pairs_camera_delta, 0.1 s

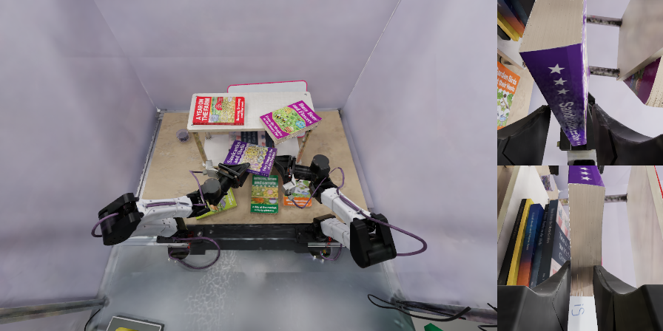R 102 -19 845, -97 -16 18, -5 -59 -81, 20. L -10 11 835, 51 -70 49, -3 -59 -81, 44. Camera 952, -1 -49 -87

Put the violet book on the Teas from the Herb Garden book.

R: grip=-20 | L: position x=+0 y=-3 z=-2 rotation rx=+0.1 ry=+0.9 rz=-0.2
